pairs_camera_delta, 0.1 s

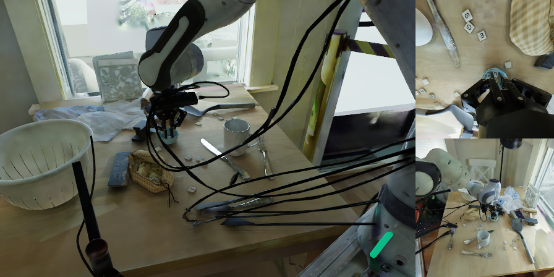R -132 -12 982, 0 84 54, -94 19 -29, 17. Camera 558, 0 -84 -54

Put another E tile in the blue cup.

position x=-2 y=-2 z=+1 rotation rx=+0.0 ry=-0.7 rz=-0.2 grip=-17
